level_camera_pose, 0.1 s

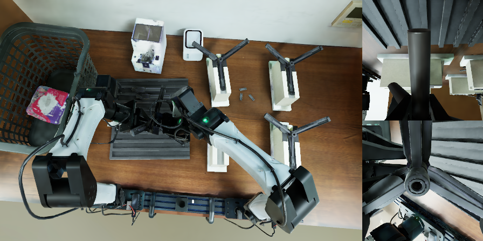R -65 718 186, -69 73 -1, 73 68 -4, 98. L -112 746 225, 70 71 -5, 5 1 100, 15. Camera 897, 1 95 30, 100 -1 0
R484679297431573499573568496098 L472687306570571495505501600015

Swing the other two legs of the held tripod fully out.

R488675298431573502572569498099 L472686306570571495505502600000
